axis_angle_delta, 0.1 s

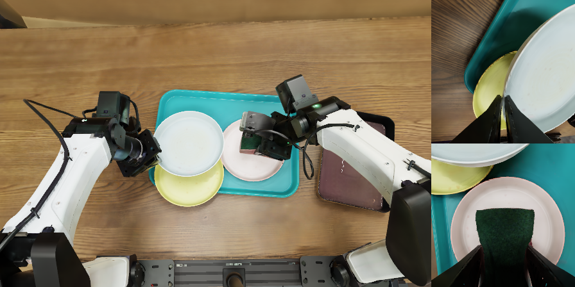R 307 -71 81, 7 42 -90, 97 -23 -3, 46. L 268 192 96, 8 -31 -95, 50 -81 31, 2. Camera 67 37 788, 33 1 -95, -2 -100 -2

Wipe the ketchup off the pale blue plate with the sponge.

right gripper: 4.0
left position: -4.8 0.6 -0.5; rotation: 0.05 0.55 -0.83 4.8; gripper: 0.0
